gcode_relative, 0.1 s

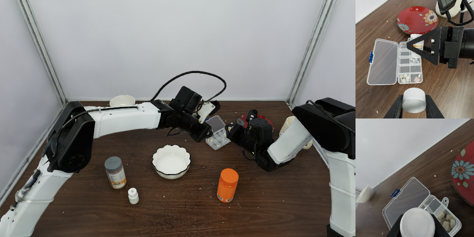R 467 -212 57, 90 33 -29, 8 -76 -64, 31. L 400 -108 104, 40 -62 -67, -84 -54 0, 28. Camera -193 -8 648, 78 1 -63, 1 -100 0

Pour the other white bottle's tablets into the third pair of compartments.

T1 G91 G1 X-0.9 Y1.9 Z0.0 A-3.4 B-1.4 C1.7 S0.0
T2 G91 G1 X0.0 Y0.0 Z0.0 A0.0 B0.0 C0.0 S0.0
